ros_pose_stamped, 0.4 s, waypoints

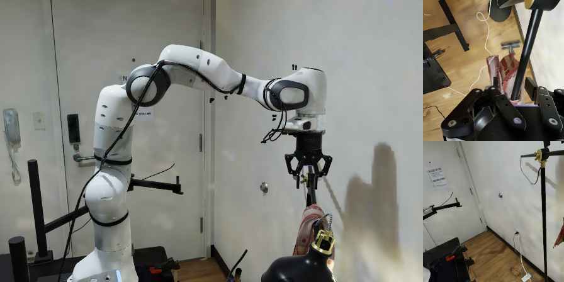R 574 -161 389, -5 -13 -99, 93 -37 0, 49. Camera -24 -1216 850, 26 93 -26, 96 -27 0
pose: {position: {x: 0.5737, y: -0.1612, z: 0.3895}, orientation: {x: 0.826, y: 0.560, z: -0.060, w: 0.039}}
gripper: {position: 0.0488}

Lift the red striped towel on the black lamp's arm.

pose: {position: {x: 0.5100, y: -0.1291, z: 0.3720}, orientation: {x: 0.758, y: 0.610, z: -0.178, w: 0.146}}
gripper: {position: 0.0545}
